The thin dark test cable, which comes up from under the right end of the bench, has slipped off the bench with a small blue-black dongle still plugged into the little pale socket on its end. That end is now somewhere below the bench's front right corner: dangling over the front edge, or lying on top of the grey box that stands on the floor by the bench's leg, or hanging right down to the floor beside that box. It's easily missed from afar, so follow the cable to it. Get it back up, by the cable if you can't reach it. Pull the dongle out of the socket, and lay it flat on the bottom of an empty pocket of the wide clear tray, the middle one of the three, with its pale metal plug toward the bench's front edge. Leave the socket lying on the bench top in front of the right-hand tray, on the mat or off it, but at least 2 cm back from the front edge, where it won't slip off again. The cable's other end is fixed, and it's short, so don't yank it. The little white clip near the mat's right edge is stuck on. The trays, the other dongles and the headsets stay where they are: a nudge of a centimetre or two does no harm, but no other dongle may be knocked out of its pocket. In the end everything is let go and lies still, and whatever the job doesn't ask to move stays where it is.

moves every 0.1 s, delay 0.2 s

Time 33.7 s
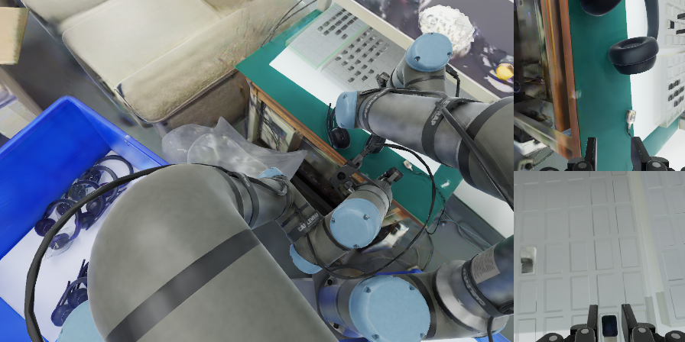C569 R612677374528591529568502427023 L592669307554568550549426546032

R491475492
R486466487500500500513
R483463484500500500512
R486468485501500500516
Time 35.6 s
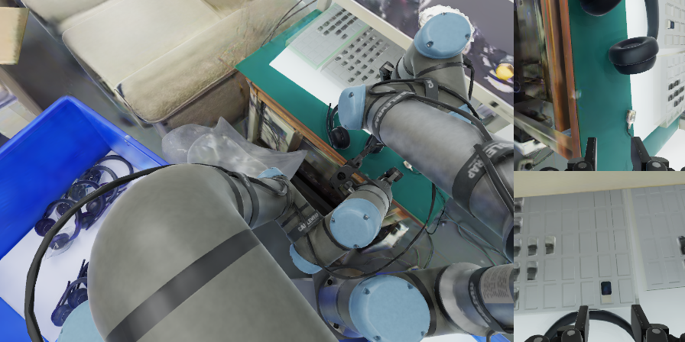C569 R605660367528591530569503428040 L592669307554568550549426546032

done
